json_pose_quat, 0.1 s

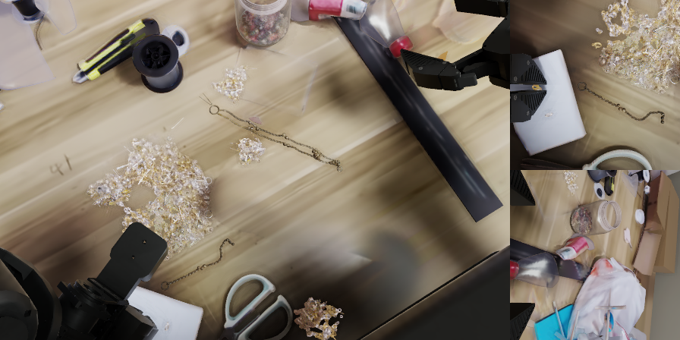R 368 -343 130, 76 22 -62, 27 -96 -1, 108. L 238 183 19, 1 -1 -100, -91 -41 -1, 7. Camera 163 41 779, 22 -13 -97, -52 -86 0
{"right": {"position": [0.368, -0.343, 0.130], "rotation": [0.064, -0.891, -0.121, -0.433], "gripper": 0.108}, "left": {"position": [0.238, 0.183, 0.019], "rotation": [0.000, -0.838, 0.545, -0.006], "gripper": 0.007}}

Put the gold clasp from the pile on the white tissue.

{"left": {"position": [0.236, 0.183, 0.018], "rotation": [-0.002, -0.839, 0.545, -0.002], "gripper": 0.021}}
